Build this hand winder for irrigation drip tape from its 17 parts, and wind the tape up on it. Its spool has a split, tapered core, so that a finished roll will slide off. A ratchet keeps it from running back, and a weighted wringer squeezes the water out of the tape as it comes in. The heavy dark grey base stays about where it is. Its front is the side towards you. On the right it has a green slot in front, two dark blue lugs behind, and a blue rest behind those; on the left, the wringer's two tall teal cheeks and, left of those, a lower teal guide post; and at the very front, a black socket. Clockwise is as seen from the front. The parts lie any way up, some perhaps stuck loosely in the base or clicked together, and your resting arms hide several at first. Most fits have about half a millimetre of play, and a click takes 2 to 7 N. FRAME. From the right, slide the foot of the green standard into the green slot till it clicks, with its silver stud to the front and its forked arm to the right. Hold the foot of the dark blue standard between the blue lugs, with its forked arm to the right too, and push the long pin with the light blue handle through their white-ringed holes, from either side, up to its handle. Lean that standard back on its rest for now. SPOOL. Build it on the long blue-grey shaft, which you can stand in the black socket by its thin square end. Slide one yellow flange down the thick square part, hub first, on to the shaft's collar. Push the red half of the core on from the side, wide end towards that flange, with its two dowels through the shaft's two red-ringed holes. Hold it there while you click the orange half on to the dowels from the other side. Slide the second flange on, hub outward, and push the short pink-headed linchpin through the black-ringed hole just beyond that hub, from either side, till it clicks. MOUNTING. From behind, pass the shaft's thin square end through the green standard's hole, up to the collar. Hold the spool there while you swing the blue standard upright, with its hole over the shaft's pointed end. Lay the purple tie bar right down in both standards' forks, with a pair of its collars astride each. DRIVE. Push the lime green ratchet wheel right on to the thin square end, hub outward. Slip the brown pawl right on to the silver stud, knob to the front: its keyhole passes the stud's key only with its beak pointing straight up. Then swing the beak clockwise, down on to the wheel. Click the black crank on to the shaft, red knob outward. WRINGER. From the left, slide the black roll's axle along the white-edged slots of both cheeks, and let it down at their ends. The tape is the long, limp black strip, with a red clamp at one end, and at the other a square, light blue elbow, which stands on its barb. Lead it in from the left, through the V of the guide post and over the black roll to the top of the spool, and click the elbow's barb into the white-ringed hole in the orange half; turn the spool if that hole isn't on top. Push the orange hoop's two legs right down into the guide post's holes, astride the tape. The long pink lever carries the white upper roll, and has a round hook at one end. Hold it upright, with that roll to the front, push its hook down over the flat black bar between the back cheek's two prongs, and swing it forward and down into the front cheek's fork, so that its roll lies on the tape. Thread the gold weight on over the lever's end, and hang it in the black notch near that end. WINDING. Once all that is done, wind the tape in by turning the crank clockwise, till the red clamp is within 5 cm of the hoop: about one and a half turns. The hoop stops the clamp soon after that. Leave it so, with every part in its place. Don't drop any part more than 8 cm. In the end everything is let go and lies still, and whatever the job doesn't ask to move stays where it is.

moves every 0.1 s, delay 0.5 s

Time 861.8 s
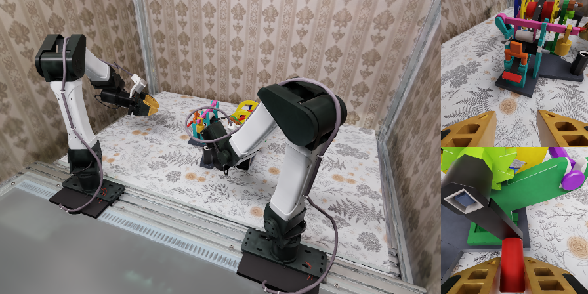C535 R524638427536548580591499459015 L442617473595530505506496400034

R497502500
R498501499
hold
hold
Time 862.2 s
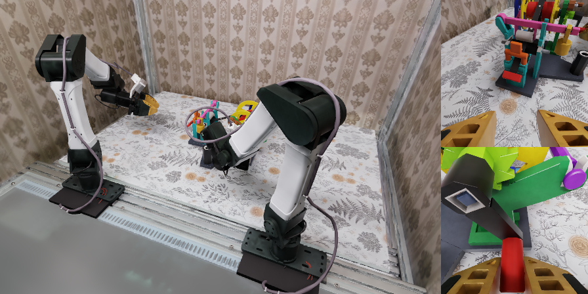C535 R523638427535548580591500459015 L442617473595530505506496400034

hold
hold
hold
hold
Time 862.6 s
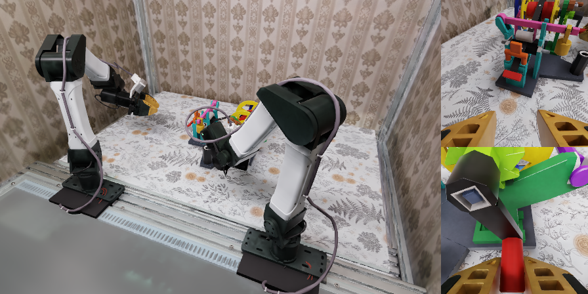C535 R522638427533549580592502461015 L442617473595530505506496400034

hold
hold
hold
R500500500
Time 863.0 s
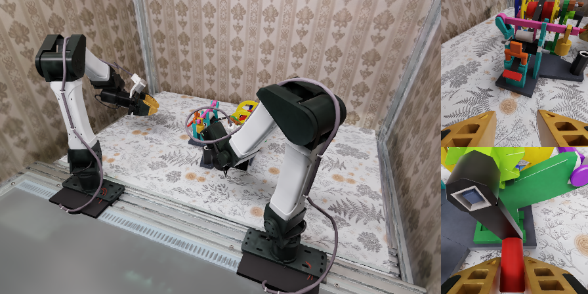C535 R522638427533549581592503461015 L442617473595530505506496400034

R500500501500501499500
R499501502
R498501502
R496502503
R495502504
R494502504
R495502504
R496501503
R496501503
R497501503
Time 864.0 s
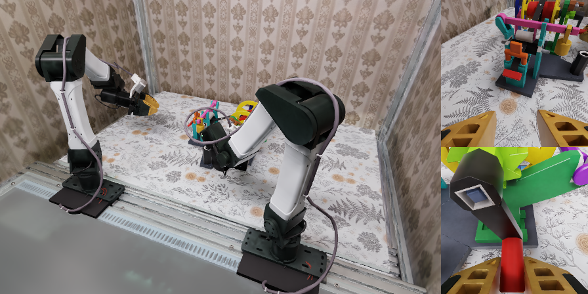C535 R521638427533549581592503461015 L442617473595530505506496400034

R498501503
R498501503
R498501503
R499500502
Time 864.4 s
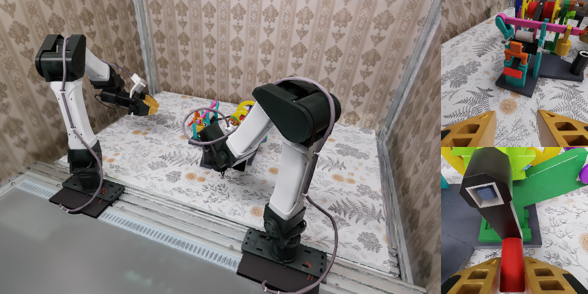C535 R520639427533548581592503461015 L442617473595530505506496400034

R500500501
hold
hold
hold
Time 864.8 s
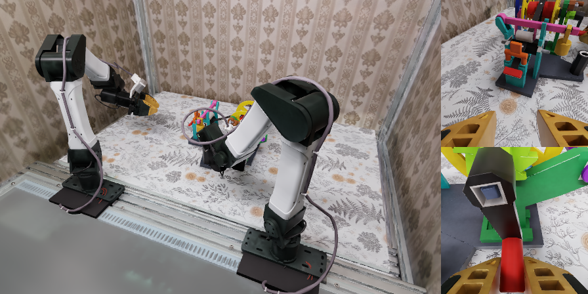C535 R520639428533548581592503461015 L442617473595530505506496400034

hold
hold
R501500500499500500519
R501500500500500500519
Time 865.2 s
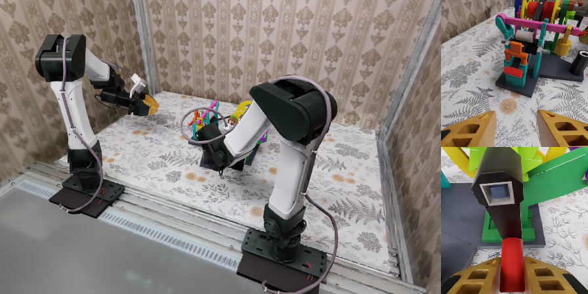C535 R519639428533549581592502460015 L442617473595530505506496400034

R500499501500500501512
R499495503502500502500
R499495503503500502500
R499494503503500502500
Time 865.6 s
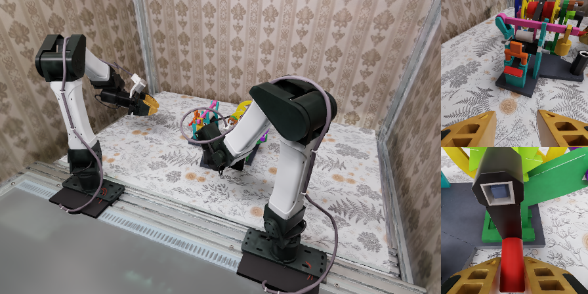C535 R519639428534549580592502460018 L442617473595530505506496400034

R499495503503500502500
R499495503503500502500
R499495503
R499496502
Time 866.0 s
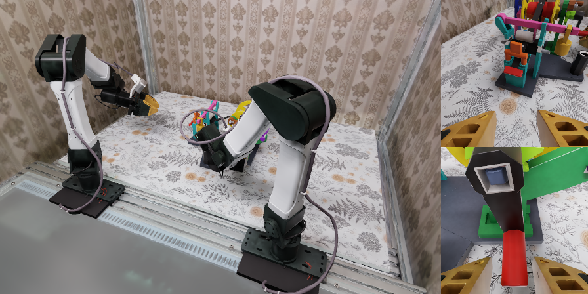C535 R519641427534551579592500461033 L442617473595530505506496400034

R500497501
R500498500
hold
hold
hold
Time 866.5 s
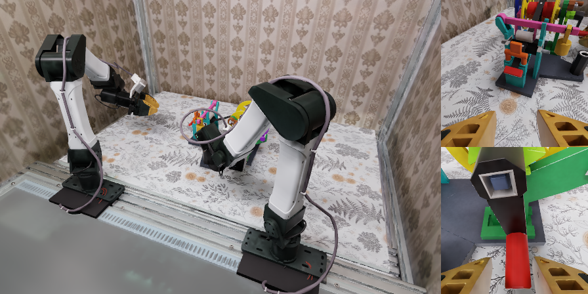C535 R519640428533550580592502461033 L442617473595530505506496400034

R501501498
R501501498
hold
hold
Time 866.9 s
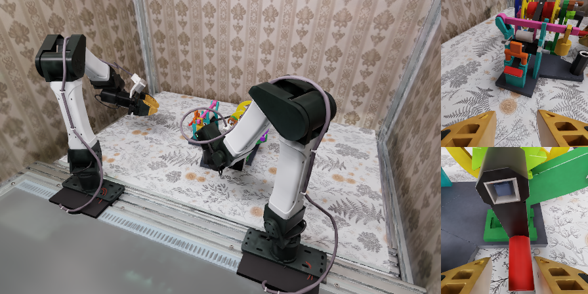C535 R518639428533549581592503461033 L442617473595530505506496400034

hold
R501494495499501498500
R502486490498502498500
R502481487498502498500
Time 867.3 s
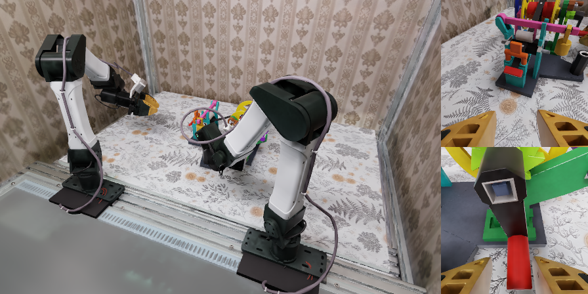C535 R519639428533549581592503461033 L442617473595530505506496400034

R499478486499502498500
R497477488499502498500
R498477488499503497500
R497478490500503498500
R495479490501502499500
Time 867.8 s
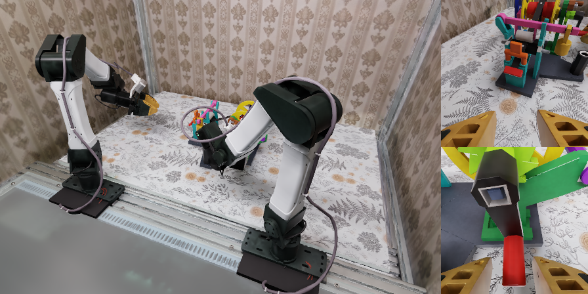C535 R519637426533550580592502461033 L442617473595530505506496400034

R497485493
R500489496501503499500
R502492499501503498500
R501492500501503499500
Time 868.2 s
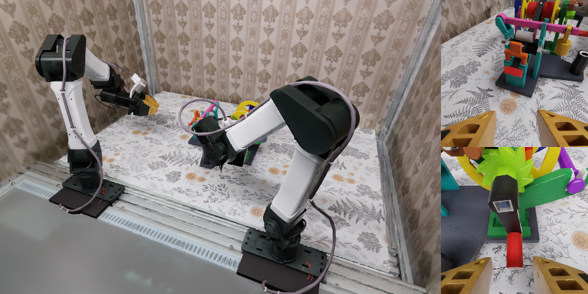C535 R518631423531550580593502462033 L442617473595530505506496400034

R500492501502503499500
R500491502502502499500
R500493501
R500497500
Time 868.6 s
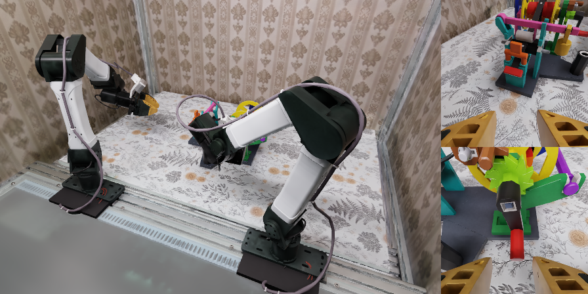C535 R516628421531551580593502463033 L442617473595530505506496400034

hold
hold
hold
hold
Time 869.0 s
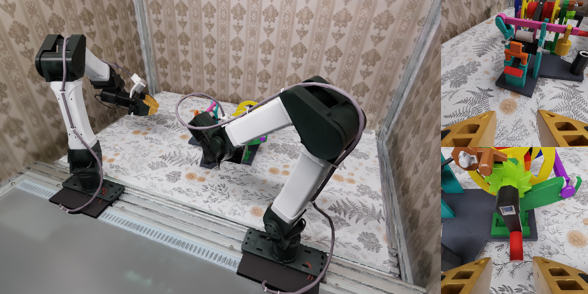C535 R516627421532550580592502462033 L442617473595530505506496400034

hold
hold
hold
hold
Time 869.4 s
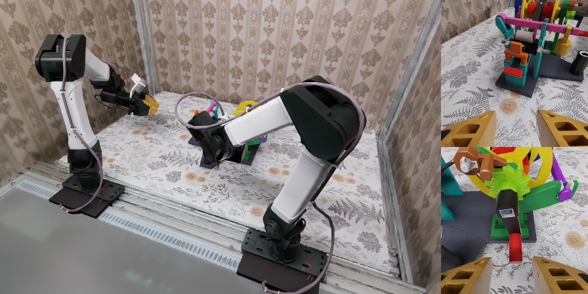C535 R517626421533549580592502461033 L442617473595530505506496400034

hold
hold
hold
hold
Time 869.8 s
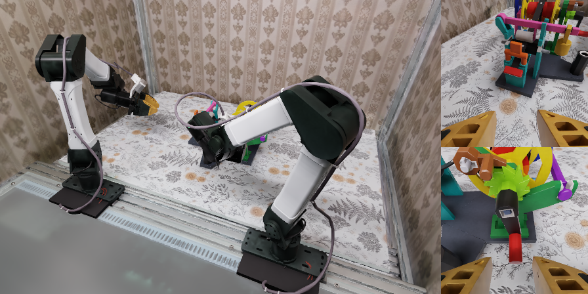C535 R517626421533549580592502461033 L442617473595530505506496400034

hold
hold
hold
hold
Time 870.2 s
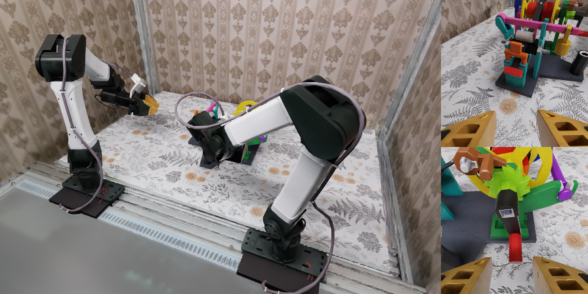C535 R517626421533549580592502461033 L442617473595530505506496400034

done
